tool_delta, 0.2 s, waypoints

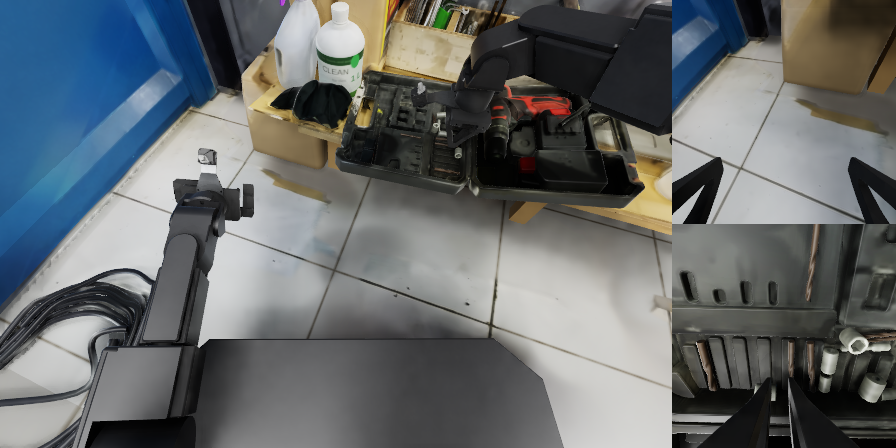R 237 441 449, -1 100 -1, 18 1 98, 13. L -243 516 387, -9 53 84, 99 15 1, 99. Base. Camera 478, 0 87 50, 100 0 0

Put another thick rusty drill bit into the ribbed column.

R499504503500501499499 B500500500
